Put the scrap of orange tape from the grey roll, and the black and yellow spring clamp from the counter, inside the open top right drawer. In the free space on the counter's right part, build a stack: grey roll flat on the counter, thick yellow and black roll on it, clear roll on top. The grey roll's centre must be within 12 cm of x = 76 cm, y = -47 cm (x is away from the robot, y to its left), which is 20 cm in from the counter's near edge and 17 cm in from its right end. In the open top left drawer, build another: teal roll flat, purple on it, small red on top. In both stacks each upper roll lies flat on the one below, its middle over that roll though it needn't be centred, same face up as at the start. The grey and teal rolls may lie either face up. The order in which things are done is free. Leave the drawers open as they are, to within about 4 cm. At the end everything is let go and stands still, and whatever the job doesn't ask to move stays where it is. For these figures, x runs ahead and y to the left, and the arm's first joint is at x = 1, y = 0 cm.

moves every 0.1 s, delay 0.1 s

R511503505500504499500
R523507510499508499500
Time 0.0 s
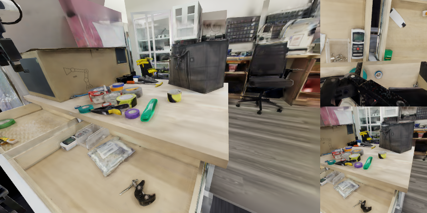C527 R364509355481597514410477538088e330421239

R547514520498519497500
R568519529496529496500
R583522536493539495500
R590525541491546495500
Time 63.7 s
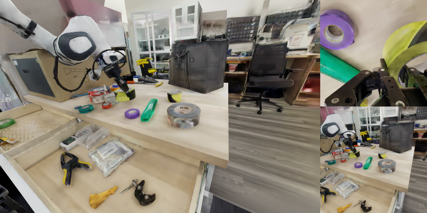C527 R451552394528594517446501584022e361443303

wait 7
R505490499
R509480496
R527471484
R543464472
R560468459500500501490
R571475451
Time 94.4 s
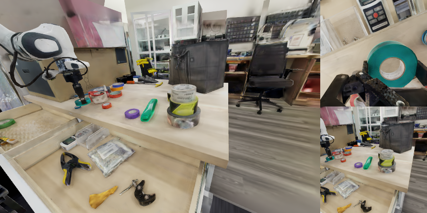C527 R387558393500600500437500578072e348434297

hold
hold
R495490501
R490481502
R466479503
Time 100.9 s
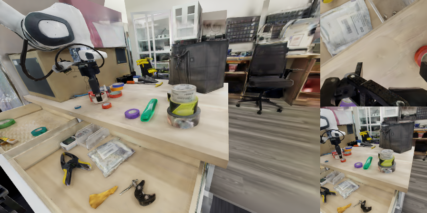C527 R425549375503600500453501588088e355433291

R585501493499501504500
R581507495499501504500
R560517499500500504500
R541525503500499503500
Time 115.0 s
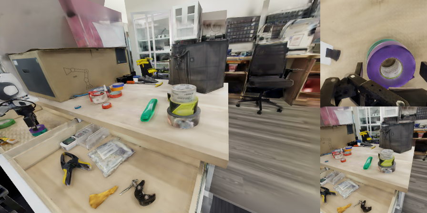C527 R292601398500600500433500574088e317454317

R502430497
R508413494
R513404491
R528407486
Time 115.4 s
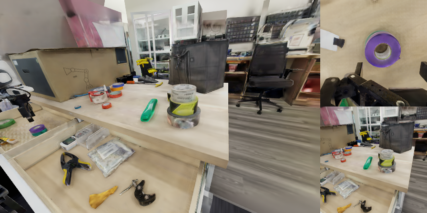C527 R292582400501600501433500574088e319445310

R541413483
R559429479
R571443478
R580462476498500503500
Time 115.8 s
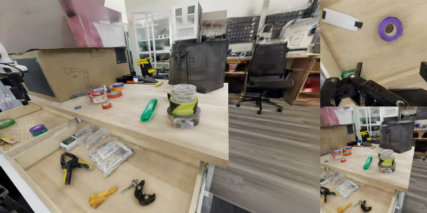C527 R305556398503600501433501574088e325432296

R583475476498500503500
R584485478498500503500
R584490482499499503500
R584492488499499504500
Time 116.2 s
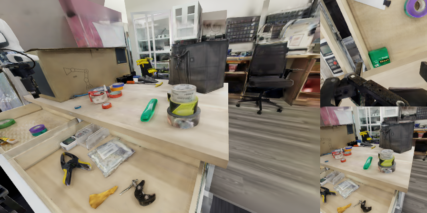C527 R334547392503600500434502575088e333427286

R584492493499499504500
R584493501500499504500
R584494507500499503500
R584495516500499503500
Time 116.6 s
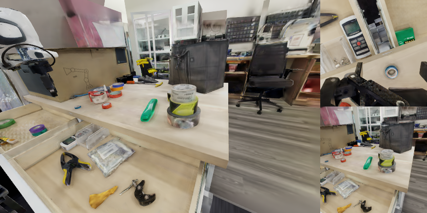C527 R358545388503600500434502575088e338426283

R585498524499498503500
R587504532499498503500
R588510537499498503500
R584519538499498503500
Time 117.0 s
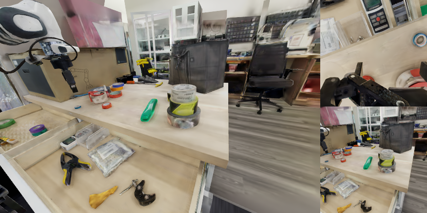C527 R385542388503600500435502576088e343427286

R580526538499498503500
R559532533499498503500
R540535529499498503500
R519527524499498503500
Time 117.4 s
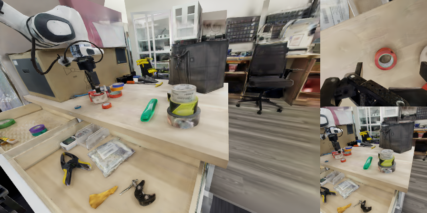C527 R411547394503600499435502576088e352436299

R507517521500498503500
R501508518501498503500
R500503515501498503500
R499502513501498503500
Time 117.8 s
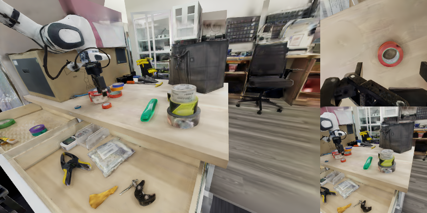C527 R415552396503600498435503576088e354441304

R498503512501498503500
R500504511
R501504508
R501503505
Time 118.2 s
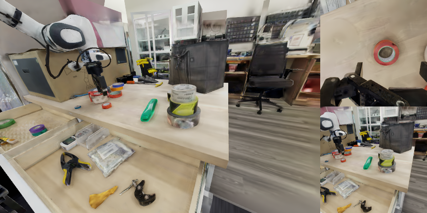C527 R414552398501600499434501575088e355442304

R501501503
hold
R500498499
R500498498
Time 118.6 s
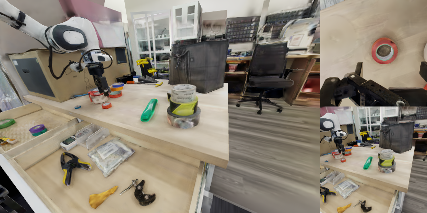C527 R415553400500600499433501575088e355443306

R499498498
R498499498
R498499498
R498499498
R499498498
R499498498
R499498498
R499499498
R499499498
R499499498
R499499498
R499500498
R499500498
R499501498
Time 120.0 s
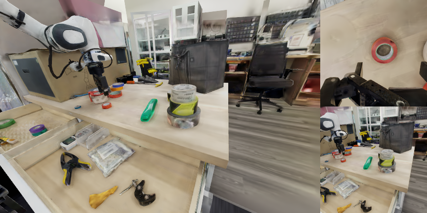C527 R415553400500600499433500575088e356443306

hold
hold
hold
hold
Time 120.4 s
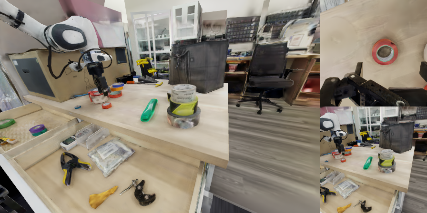C527 R414553399500600499434500575088e355443305

hold
R500513501500500500488
R500526501500500500488
R501537501500500499491
R503545503
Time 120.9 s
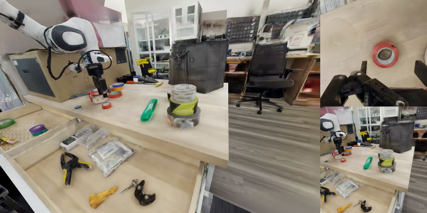C527 R414555398499600499433501575076e355443306

R504544505
R504539506
R505527507
R505516507
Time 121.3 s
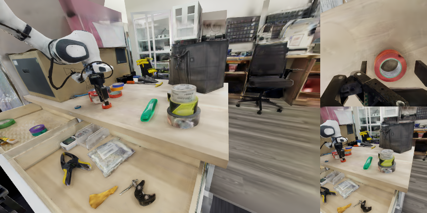C527 R413566397500600498433502575076e356446308

R505508507
R505504508
R505504507
R504504507
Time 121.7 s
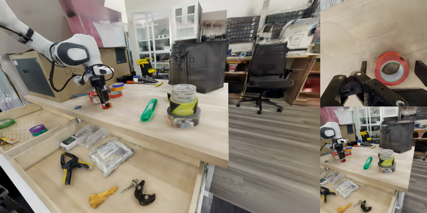C527 R413568398500600498433502575076e357447309

R504504507
R504504506
R503504505
R502503504
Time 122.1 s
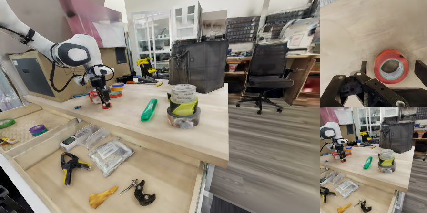C527 R414568399500600499434501575076e357448310

R501502502
hold
hold
hold
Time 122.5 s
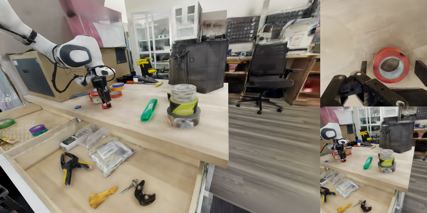C527 R414569399501600499433501575076e357449311

hold
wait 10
R499499499500500501460
R499498499500500501460
R499498499500500501460
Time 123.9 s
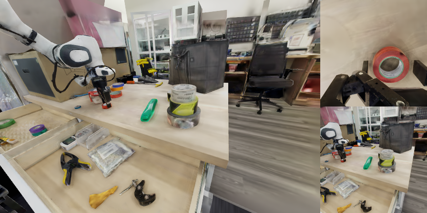C527 R414569400500600499433501575067e357449311

R499498499500500500460
R499498499500500500460
R499498499500500500460
R499498499500500500460
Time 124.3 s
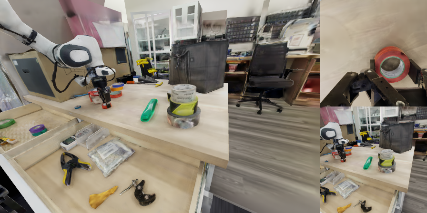C527 R415569400500600499433501575053e357449311

R499498499
R499494499
R499491498
R499482498
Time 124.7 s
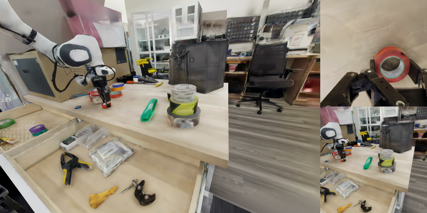C527 R414568400500600500433500575053e357448310

R499474498
R500471498
R501470497
R502480497
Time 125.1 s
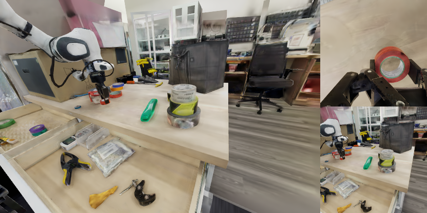C527 R414563400499600500433499575053e357446308

R503490497
R504498497
R505502497
R505503497
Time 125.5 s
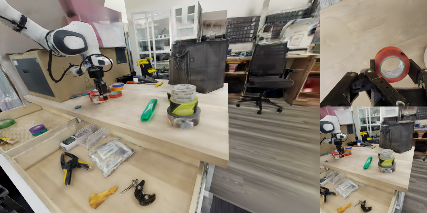C527 R413557400499600501433498575053e356444306

R504503498
R503503499
R501502501
R500502502
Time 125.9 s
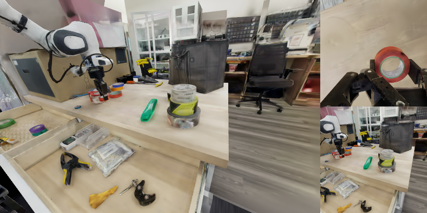C527 R414557399499600500433500574053e356444306

R500501502
R500501503
R501500502
R501500502
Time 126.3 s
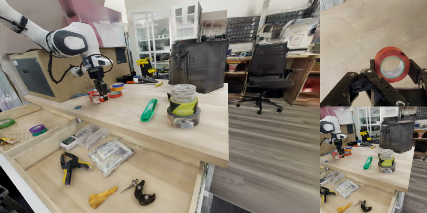C527 R414558399500600499433501574053e356444306

R502499502
R502499502
R501499502
R501500502
R501500502
R501500502
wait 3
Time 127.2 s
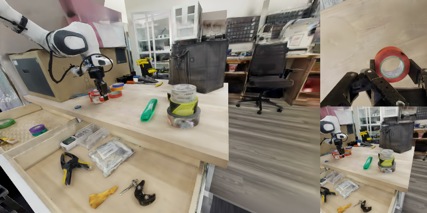C527 R414558399500600499433501575053e356444307

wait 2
R496489499
R493477498
R473467493
R453459485
R428464476
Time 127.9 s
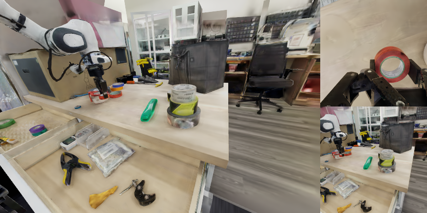C527 R414555401501600500434501575053e355443306

R410472466
R401483460
R398491458
R400496461
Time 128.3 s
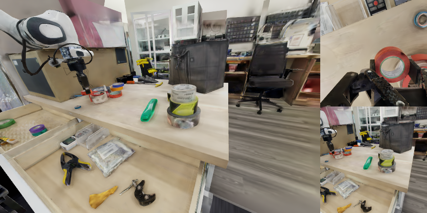C527 R389547398501600499434502575053e346434297

R402498465
R403500472
R405501478
R406502485
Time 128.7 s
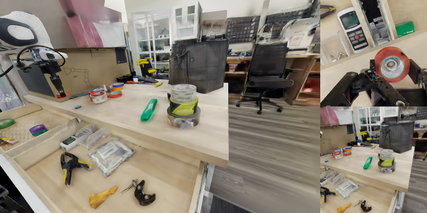C527 R363547393501600498433502575053e339428290

R408504491
R410506498501499500490
R412508503
R416517507
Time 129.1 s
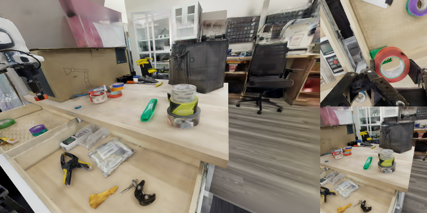C527 R334548393500600499433501574053e333427287

R418526512
R426543515
R433557517
R450574515
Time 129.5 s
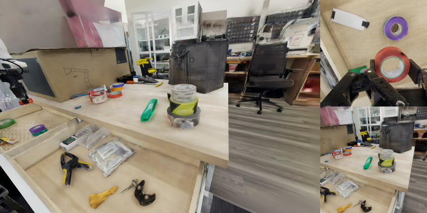C527 R304555395500600500432500574053e326431294

R463586513
R480587510
R490583508
R496563507
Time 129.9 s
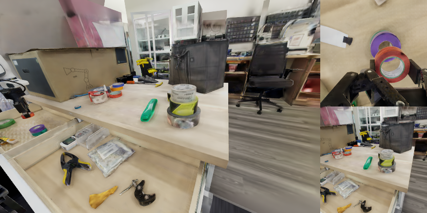C527 R293579397500600500433501574053e320442307

R499544506
R500526505
R500515504
R500506503
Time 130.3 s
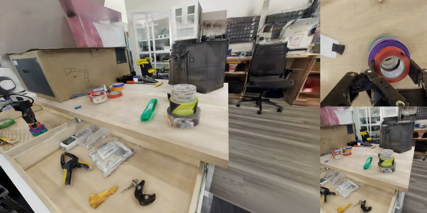C527 R292595398500600499433501574053e318451315

R500502501
hold
hold
hold
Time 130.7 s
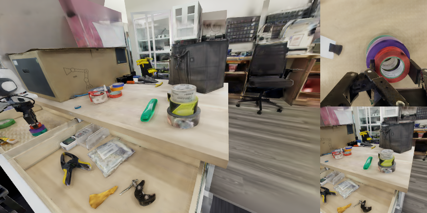C527 R292596399500600499433501574053e318452316

R500499499500500500523
R500499499500500500523
R500499499500500500523
R500498499500500500515
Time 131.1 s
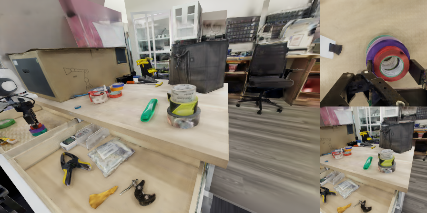C527 R292596399500600499433501574065e318452316

R501486499500500500505
R501474499
R503447496
R505425492
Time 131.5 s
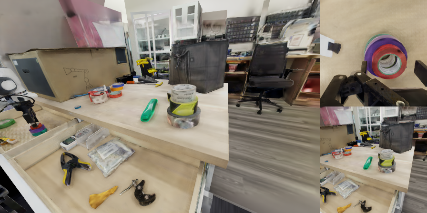C527 R292594400500600500433500574075e318451315

R509410483
R512404475
R513419470
R512438469
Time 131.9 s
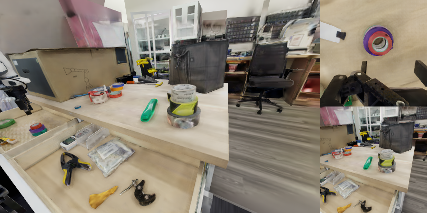C527 R293571402501600502433499574075e320441306

R509465473497499501500
R506485478497499502500
R504497482497499502500
R503502486497499502500
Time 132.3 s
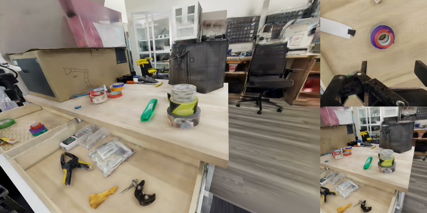C527 R295558398502600502433499574075e322433297

R503501488497499502500
R502499490498499502500
R501498491498499502500
R500496493
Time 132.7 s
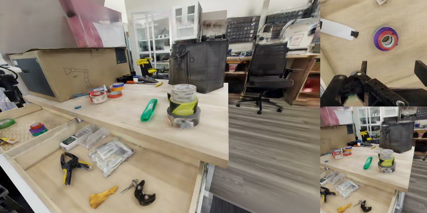C527 R296559396501600501433501574075e323433297

R499496495
R499497497
R498499498
R499500499
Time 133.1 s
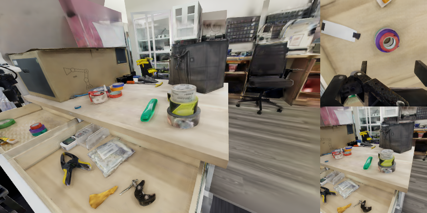C527 R296558395500600500433500574075e323432296

hold
hold
hold
hold
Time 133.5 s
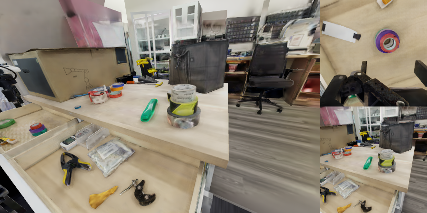C527 R296558394500600499433500574075e323432295

hold
hold
hold
hold
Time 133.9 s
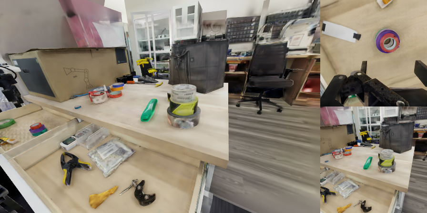C527 R296558394500600499433500574075e323432295

hold
hold
hold
hold
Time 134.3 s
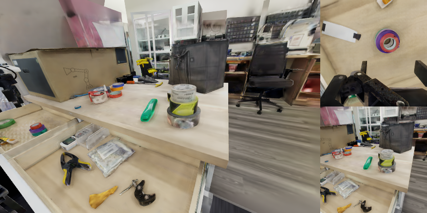C527 R296558394500600499433500574075e323432295

hold
hold
hold
hold
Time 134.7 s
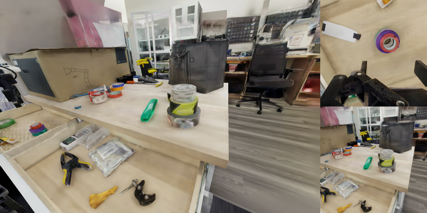C527 R296558394500600499433500574075e323432295

done
